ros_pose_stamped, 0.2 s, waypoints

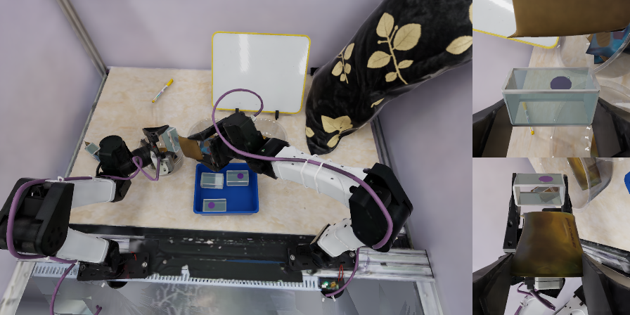R 281 44 205, 52 66 -54, -53 -25 -81, 68. L 358 143 138, 57 -81 -16, -53 -21 -82, 74. Camera -123 -47 864, 49 -2 -87, -5 -100 0
right_pose: {position: {x: 0.2812, y: 0.0443, z: 0.2046}, orientation: {x: -0.785, y: 0.395, z: -0.097, w: 0.467}}
right_gripper: {position: 0.0680}
left_pose: {position: {x: 0.3580, y: 0.1428, z: 0.1376}, orientation: {x: -0.430, y: 0.628, z: -0.649, w: 0.010}}
left_gripper: {position: 0.0742}

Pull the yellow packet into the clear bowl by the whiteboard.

right_pose: {position: {x: 0.3002, y: 0.0346, z: 0.2060}, orientation: {x: -0.822, y: 0.358, z: -0.119, w: 0.426}}
right_gripper: {position: 0.0650}
left_gripper: {position: 0.0335}
